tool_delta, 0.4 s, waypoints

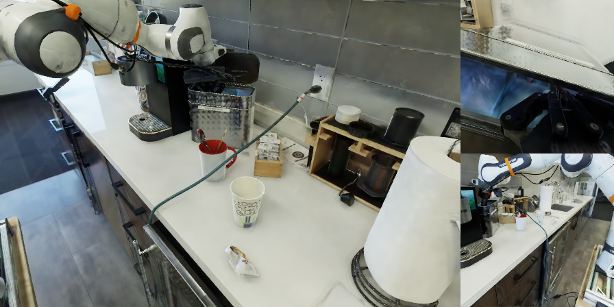R -62 397 976, 15 97 20, -99 15 3, 5. Camera 548, 1 54 84, 100 -2 0

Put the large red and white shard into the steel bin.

R497503540488501494525
